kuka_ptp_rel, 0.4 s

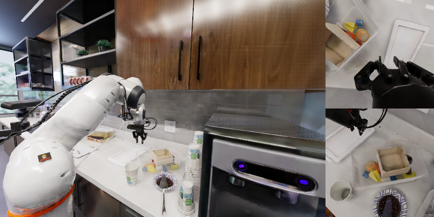R joints -8 40 36 -95 -28 128 26, 642 268 153, 3 1 -100, -21 98 1, 46. Camera -71 -410 558, 84 53 -10, 53 -85 2

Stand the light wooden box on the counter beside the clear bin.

PTP_REL {A1 -19.41, A2 -9.47, A3 8.07, A4 -14.67, A5 4.87, A6 7.65, A7 -32.50}
GRIP(46.3)
